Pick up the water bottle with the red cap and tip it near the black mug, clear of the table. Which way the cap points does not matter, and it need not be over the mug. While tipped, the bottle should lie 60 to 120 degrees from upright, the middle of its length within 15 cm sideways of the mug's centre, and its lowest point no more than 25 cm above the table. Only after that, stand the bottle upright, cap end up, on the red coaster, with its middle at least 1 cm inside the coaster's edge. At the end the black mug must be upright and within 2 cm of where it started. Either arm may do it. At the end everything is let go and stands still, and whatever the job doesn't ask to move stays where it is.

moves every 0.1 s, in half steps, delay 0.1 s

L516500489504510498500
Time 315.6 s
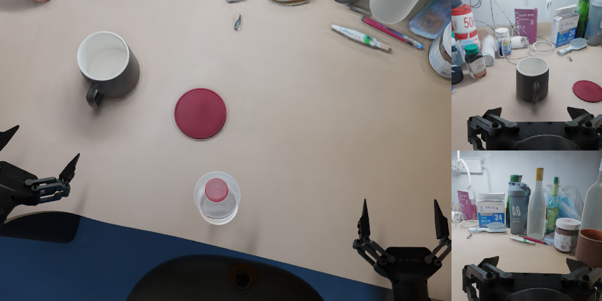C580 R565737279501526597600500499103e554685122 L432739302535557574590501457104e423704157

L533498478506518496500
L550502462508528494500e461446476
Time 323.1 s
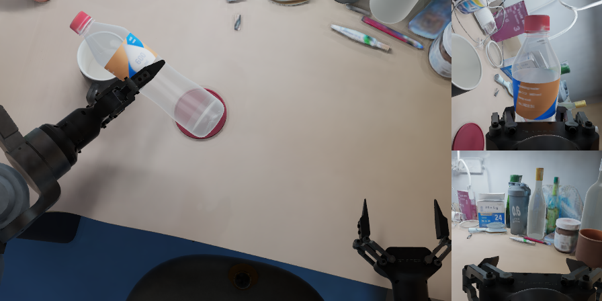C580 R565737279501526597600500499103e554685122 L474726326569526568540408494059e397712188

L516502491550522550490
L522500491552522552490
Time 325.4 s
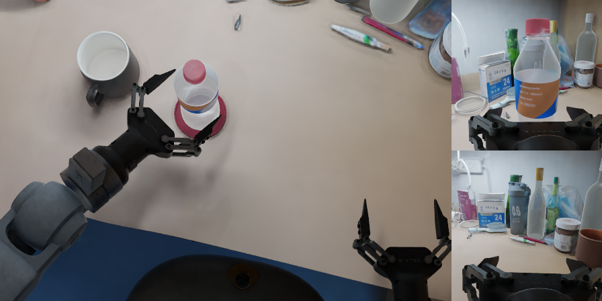C580 R565737279501526597600500499103e554685122 L490738319570525567569500428102e382700198

L445486441
L455490448
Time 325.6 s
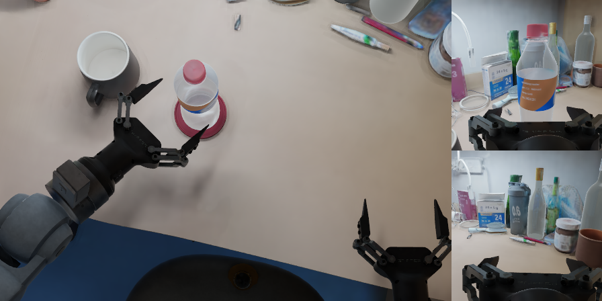C580 R565737279501526597600500499103e554685122 L484736314570525567569501428102e379694194

L468494459
L485496477e501478474
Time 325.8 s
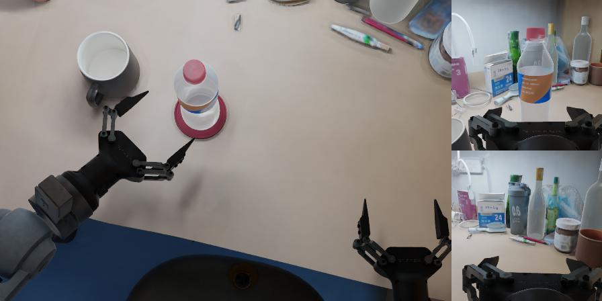C580 R565737279501526597600500499103e554685122 L480735310570525567569501428102e377687190

L496500490e503496486
hold
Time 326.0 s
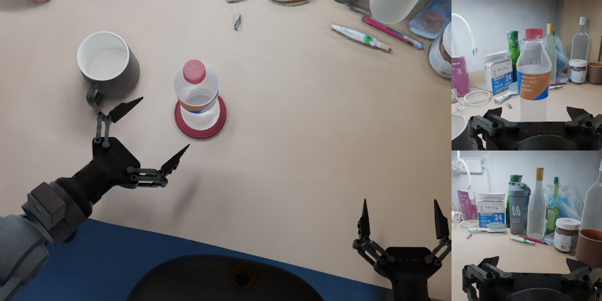C580 R565737279501526597600500499103e554685122 L478735308570526567569500428102e376685187

hold
L502500496
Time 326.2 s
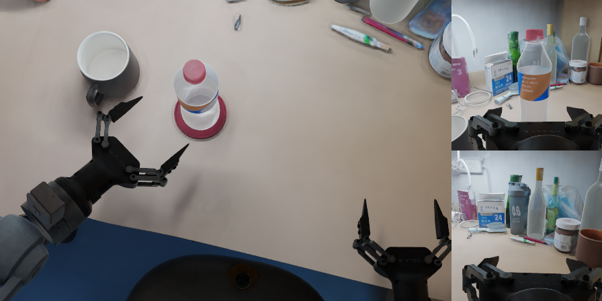C580 R565737279501526597600500499103e554685122 L478735308570525567569500428102e377685187

L502500496
hold
hold
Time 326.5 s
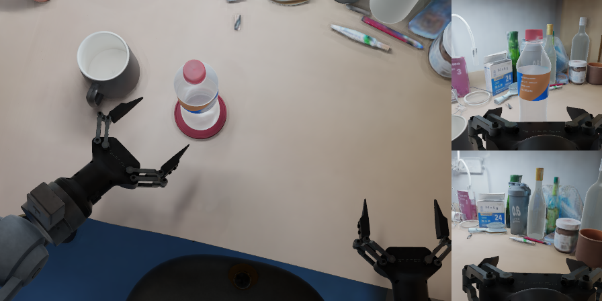C580 R565737279501526597600500499103e554685122 L478735308570526567569500428102e377685187

hold
hold
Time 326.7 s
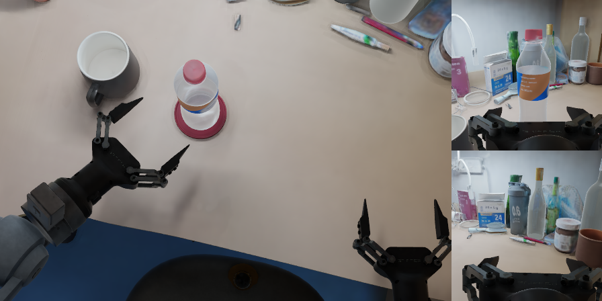C580 R565737279501526597600500499103e554685122 L478735308570526567569500428102e377685187

hold
hold
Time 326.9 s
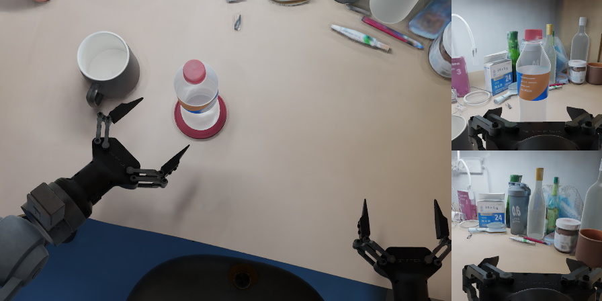C580 R565737279501526597600500499103e554685122 L478735308570526567569500428102e377685187

hold
hold
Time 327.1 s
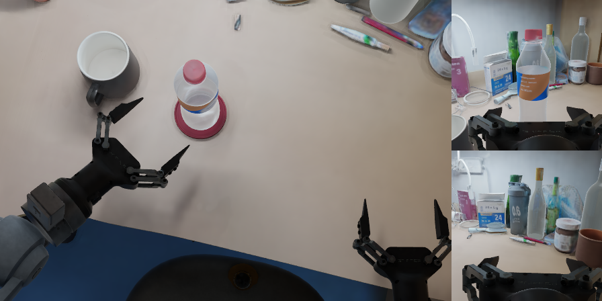C580 R565737279501526597600500499103e554685122 L478735308570526567569500428102e377685187

hold
hold
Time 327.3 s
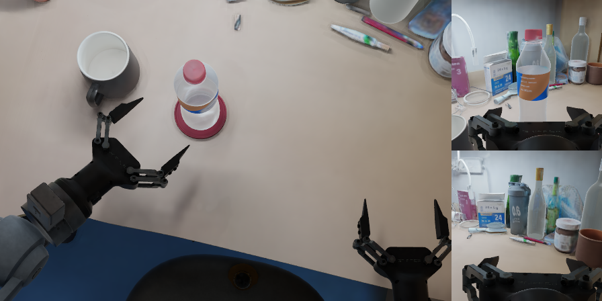C580 R565737279501526597600500499103e554685122 L478735308570526567569500428102e377685187

hold
hold
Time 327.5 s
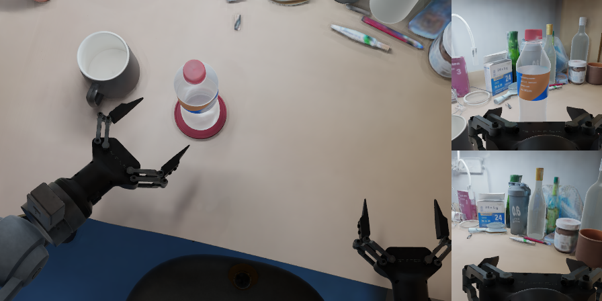C580 R565737279501526597600500499103e554685122 L478735308570526567569500428102e377685187

done
